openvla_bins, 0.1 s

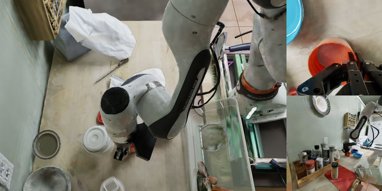R -51 175 1041, 4 48 87, -35 83 -44, 8. Camera 1012, 0 -53 -85

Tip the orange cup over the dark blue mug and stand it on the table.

128 128 128 128 128 129 1
